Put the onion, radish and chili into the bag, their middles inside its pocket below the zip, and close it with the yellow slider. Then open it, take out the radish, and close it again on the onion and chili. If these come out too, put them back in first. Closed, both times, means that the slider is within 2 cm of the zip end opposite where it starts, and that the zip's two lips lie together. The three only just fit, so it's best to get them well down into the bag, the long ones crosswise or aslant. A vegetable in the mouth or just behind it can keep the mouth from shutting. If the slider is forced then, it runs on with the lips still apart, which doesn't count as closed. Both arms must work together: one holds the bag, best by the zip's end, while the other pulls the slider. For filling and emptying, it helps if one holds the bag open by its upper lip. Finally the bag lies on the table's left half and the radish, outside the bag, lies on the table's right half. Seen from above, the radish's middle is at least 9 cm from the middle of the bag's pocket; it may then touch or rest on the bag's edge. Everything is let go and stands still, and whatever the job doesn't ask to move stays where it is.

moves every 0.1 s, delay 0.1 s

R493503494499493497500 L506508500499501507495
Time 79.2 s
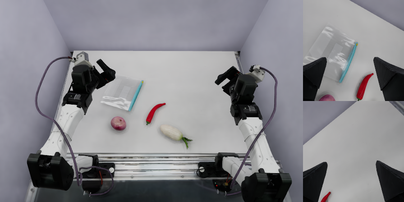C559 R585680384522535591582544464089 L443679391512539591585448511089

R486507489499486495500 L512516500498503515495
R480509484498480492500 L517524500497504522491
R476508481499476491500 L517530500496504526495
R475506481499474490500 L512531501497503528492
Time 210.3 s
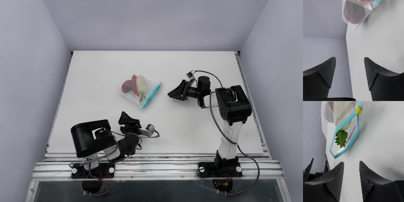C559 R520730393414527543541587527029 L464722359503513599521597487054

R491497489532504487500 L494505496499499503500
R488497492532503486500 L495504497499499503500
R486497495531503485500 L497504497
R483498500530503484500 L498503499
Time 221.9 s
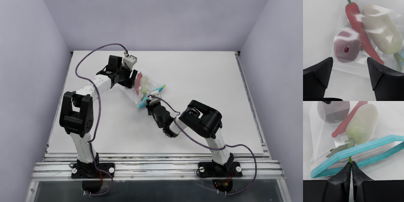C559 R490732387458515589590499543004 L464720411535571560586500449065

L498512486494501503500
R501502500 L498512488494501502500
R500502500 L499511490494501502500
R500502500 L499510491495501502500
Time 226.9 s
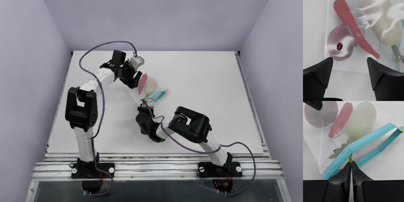C559 R490733384498512599600497503004 L471721410547577544570498428065

R498497501 L505505510
R498497501 L505504510
R498497501 L505505509
R498497501 L504504510
R498497501 L505505509
R499497501 L505505510
R499498501 L505505510
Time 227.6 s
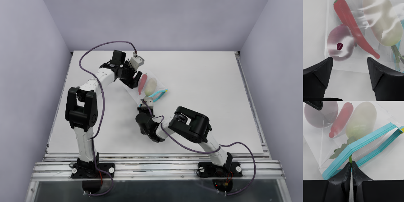C559 R490733384498512599600497503004 L471721410547577544570498428065

R499498501 L504505510
R501499498500502501497 L505505509
R503501495500504501497 L505504510
R504502494499505501519 L504505509
R505503493499506500519 L505505509
R505504495499504500517 L504505510
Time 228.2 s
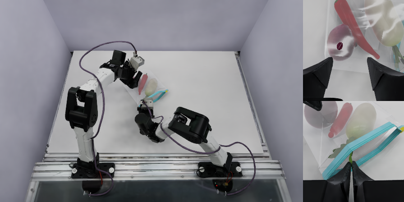C559 R489733382500512599600499500020 L471721410547577544570498428065

R507504497498504498500 L504505509
R510504495498501499500 L504505509
R511503491497498500500 L504505509
R514500483496494504500 L504505509
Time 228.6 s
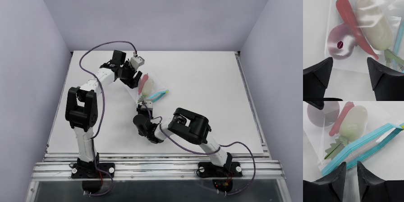C559 R489733381501512599600501499022 L471721410547576544570498428065

R517498475495490508500 L504505509
R518494478494489514500 L504505509
R517493484494490519500 L504505509
R517496493493492523492 L504505509
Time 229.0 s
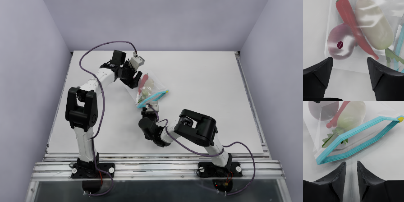C559 R493731374490516598599511508022 L471721410547576544570498428065

R520499498492493524492 L504505509
R523501502491495525490 L504505509
R523500502491495526495 L504505509
R521498500491494526494 L504505509
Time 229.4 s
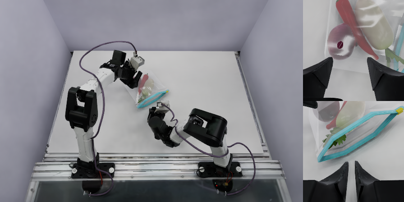C559 R498731374482520596593534511010 L471721410547576544570498428065

R519497499491494527500 L504505509
R519497500491494527500 L504505509
R518497501491495527500 L504505509
R516499502491495527495 L504505509
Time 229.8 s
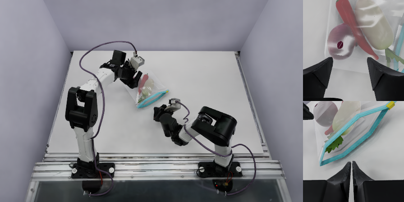C559 R503730375474522594583554510005 L471721410547576544570498428065

R514499504491496527495 L504505509
R511499506490497527500 L503505509
R510500508490498527500 L503505509
R510503508489498526500 L504505509
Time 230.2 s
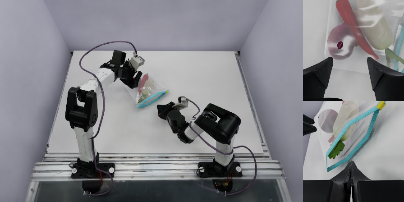C559 R506729379467522592567574506000 L471721410547576544570498428065

R511507508488498525500 L504505509
R511512506487498522500 L503505509
R509513504488498520500 L504505509
R507511503489499517500 L504505509
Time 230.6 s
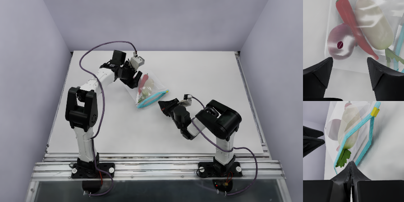C559 R508728384463522590547588498000 L471721410547576544570498428065

R505508500492499512500 L504505509
R506506501493499511500 L504505509
R507505504494499511500 L504505509
R508506506494500512500 L503505509
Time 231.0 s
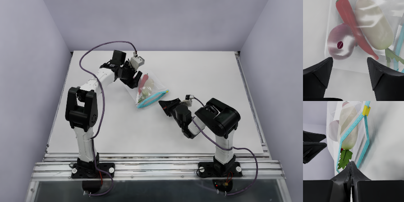C559 R509729385459523588533594490000 L471721410547576544570498428065

R508507507494500511500 L503505509
R505504504496500509500 L503505509
R503501502498499506500 L504505509
R503500500499499503500 L504505509
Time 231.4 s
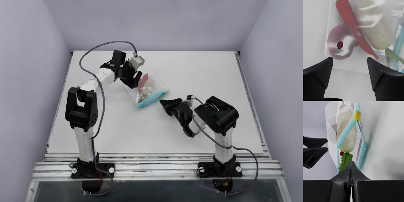C559 R510731386458524587525596485000 L471721410547576544570498428065

R504502500 L503505509
R505502501 L503505509
R506503501 L503505509
R505503501 L503505509
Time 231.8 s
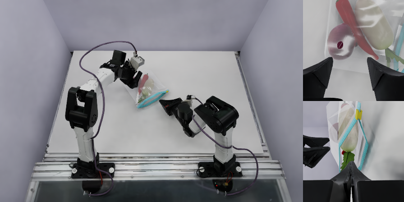C559 R510730387457524587523596485000 L471721410547576544570498428065

R504503499 L504505509
R502504498 L504505509
R501503497 L504505509
R502503498 L503505509
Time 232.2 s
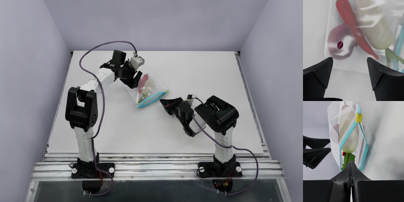C559 R510730387457523587523596486000 L471721410547576544570498428065

R502504498 L503505509
R502504498 L503505509
R491504498501499498500 L503505509
R479504498504498497500 L504505509
R469503500506496497500 L503505509
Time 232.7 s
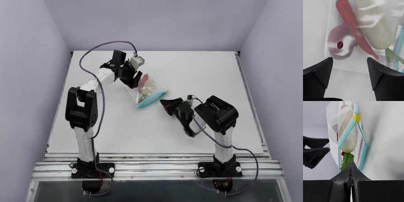C559 R510732386457525587524596485000 L471721410547576544570498428065

R461498503508495497500 L504505509
R463491509509495498500 L503505509
R467489513509496498500 L503505509
R472491515508497498500 L503505509
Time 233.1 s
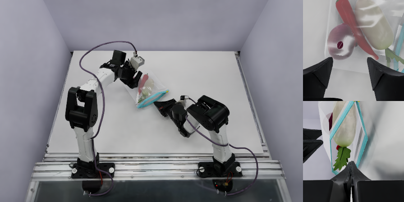C559 R500733387451522585527596491000 L471721410547576544570498428065

R474495515507496497500 L503505509
R475498512506495497500 L504505509
R476498511505495497500 L504505509
R477499509504495497500 L503505509
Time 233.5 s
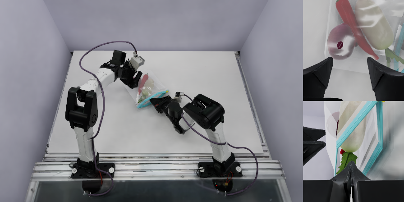C559 R494733391450517585528596497000 L471721410547576544570498428065

R477498507503495497500 L503505509
R478500506502495497500 L503505509
R478502504502495497500 L504505509
R479502504502495497500 L503505509
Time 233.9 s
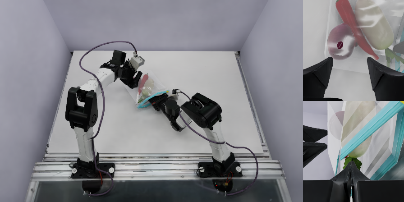C559 R490732394447515584528596500000 L471721410547576544570498428065

R479502504501495498500 L503505509
R480500505501496498500 L503505509
R481499505501496498500 L503505509
R483500503501497498500 L503505509
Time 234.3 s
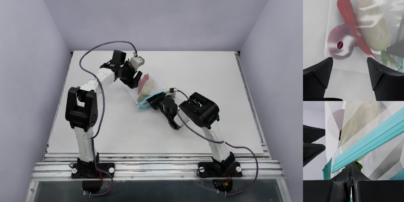C559 R487733396446514583528596502000 L471721410547576544570498428065

R484500502501497498500 L503505509
R484500503501497498500 L503505509
R484499503501497498500 L503505509
R485499503501497499500 L503505509
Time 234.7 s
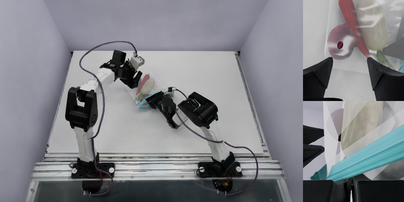C559 R485734397445514582528596502000 L471721410547576544570498428065

R485498502501497499500 L503505509
R486497501501497499500 L503505509
R486496500502497499500 L503505509
R487495500502497499500 L503505508
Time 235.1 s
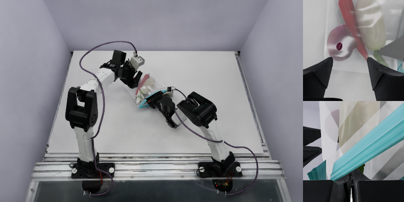C559 R484734398445515582528596502000 L471721410548576544569498428065

R487496499502497499500 L502504508
R488496499501497499500 L502504508
R488496499501497499500 L502504508
R489496499501497499500 L502505507
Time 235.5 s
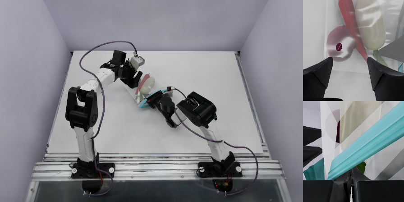C559 R483734398445514582529596503000 L472721411548576544569498428065

R491496498 L501505507
R492496497 L501505506
R494496497 L502505506
R495496497 L502505506
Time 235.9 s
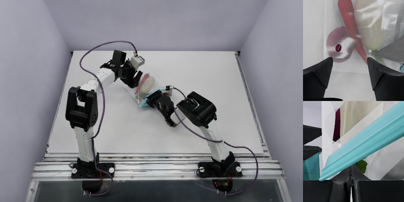C559 R483734399445515582531595503000 L472721411548576545569499428065

R496496497 L502505506
R496496497 L502505506
R496496498 L502505506
R498496498 L502505506
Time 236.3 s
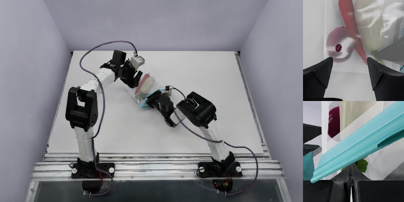C559 R481734398443515581531595504000 L472721411548576545569499428065

R501498500 L501505505
R502498500 L501505505
R501498500 L501505506
R501498500 L501505505
R501498500 L501505505
R501498500 L502505505
R501499500 L502505505
L502505505
L501505505
L501505505
R505498496 L501505505
R510498493499501501500 L502505505
R514498489 L501505506
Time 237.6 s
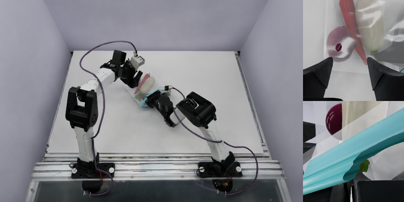C559 R481734397443515581530595504000 L472721411548576545569499428065

R517497487498502501500 L501505506
R521496488498505501500 L501505505
R525496490499507500500 L501505505
R528494491499508499500 L501505505
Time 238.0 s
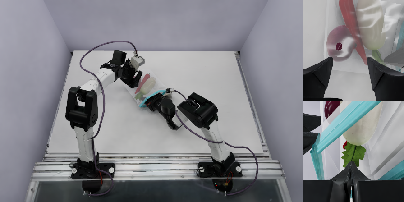C559 R484734391440516578527596501000 L472721411548575545569499428065

R531494491500509499500 L501505505
R535493490499510499500 L501505505
R537494489499510500500 L501505505
R542494488498510500500 L501504505
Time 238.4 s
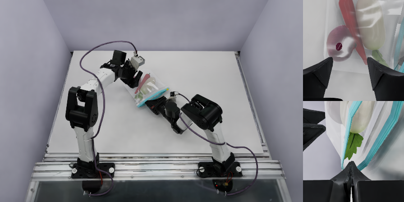C559 R489732385440518578526597498000 L472721411548575545569499428065

R546493488498511500500 L501502505
R550494492497510501500 L500498504
R551493496497508501500 L500494504
R552496508496505502524 L500487502
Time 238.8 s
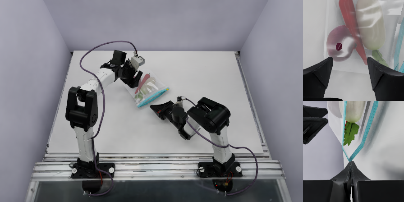C559 R499730378441520578523597492000 L472721411548575545569499428065

R550499514495502501524 L499480501
R546502519495498502521 L498477497504500503500
R544506519494494501500 L496474495508499505500
R542510517493492500500 L494474491514499509500
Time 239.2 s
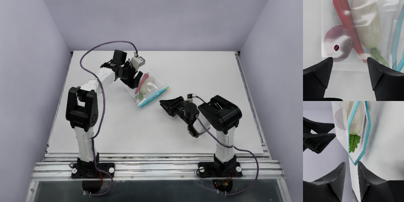C559 R513727383439519577517598489023 L472720409546578543569499428065

R539511517492490500500 L491474485518498512500
R536510518492490500500 L489474485524497514500
R535510518492489500500 L490462497532497513500
R536514517491489500500 L491451507538497512500
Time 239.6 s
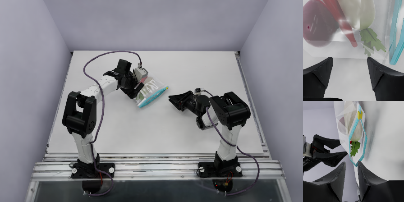C559 R523726389432519571513598486023 L469727395534585540566508426065

R537518516490489500500 L493447513541497511500
R527522510491492498500 L493448514541496511495
R516525502491495497500 L493451512541496511495
R507524497493498496500 L493451512540495510495
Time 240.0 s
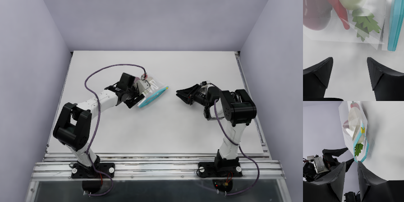C559 R532724395425518563510598484023 L466727387521581555559535427063

R504521498494500496500 L494449511541495510500
R506520502496503495500 L494447511541495509500
R507520503496504495500 L495447509541495508500
R507517504497504495500 L495447507540494507500
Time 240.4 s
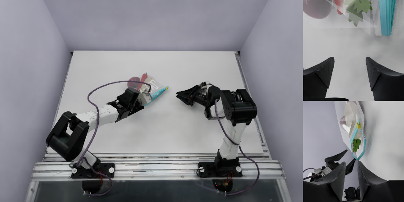C559 R532726393422521559511597481023 L463728379507569572544563436060

R507512505498504496500 L495447505540494506500
R506506505499504498500 L496447503540494506500
R504501504 L495447501540494505500
R502499503 L496448500539493503495
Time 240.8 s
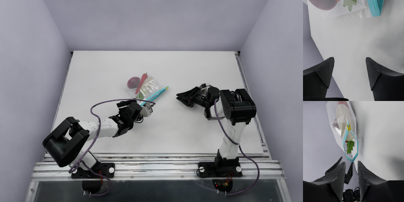C559 R533730393424525560514597478023 L460728373499555583529580447060

R501498502 L497449498539493502495
R501498501 L500455499535493499500
R500498501 L502464499532493497500
R500498500 L507471503527492492500
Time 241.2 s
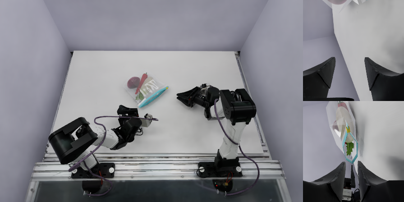C559 R533730394425525561514596478023 L458727368494534594509594467055

R500498500 L511477505524493488500
R500498500 L515482507520493484500
R500498500 L515484508518494482500
R500498500 L514484509516494481500
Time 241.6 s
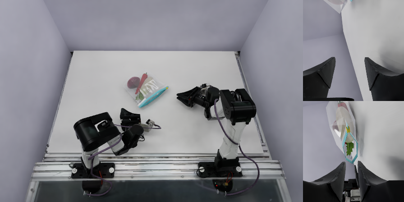C559 R533730394425525561514596478023 L460731366492525596504597475055

L513479510514495481500
L514477511514495481500
L516477512513496480500
L517481511512496482500
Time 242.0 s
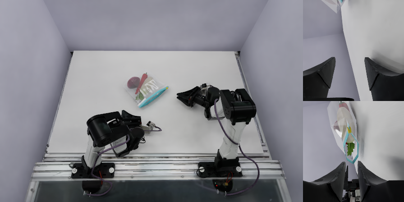C559 R533730394425524562514597478023 L461734366491523597504597478055

L516483511511496482500
L517484511511497482500
L518487511510498482500
L519490511509499482500
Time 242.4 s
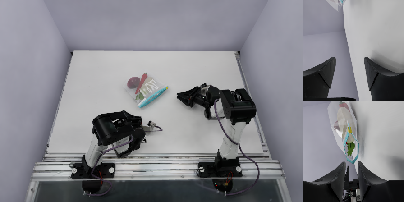C559 R533730394425524562514597479023 L461734366487518597505598482053

L520490511508500482500
L520491511507502482500
L521491511506503482500
L521491511505503482500
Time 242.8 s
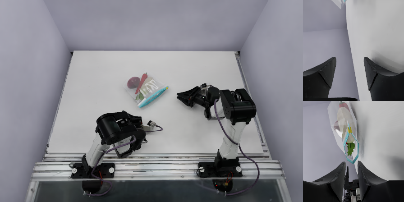C559 R533730394425524562514597479023 L460734366485516598505599484053

L521492511505503482500
L521492511505503482500
L521492511505503482500
L521492511505503482500
L521492511505503482500
L521492511505503482500
L521492511505503482500
L521492511505503482500
L521492511505503482500
L500500500500500500500
R500500500
hold
L501499502501500497500
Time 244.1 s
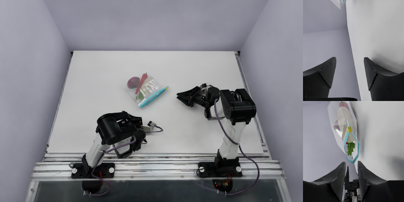C559 R533729394425524562514597479023 L460734365486516598502599484053

L501499503501499496500
L501499503501499496500
R495501508500499500500 L501494503501499496496
R490503516500497500500 L501489503501499496500
R485503524500496500500 L502485503501500496492
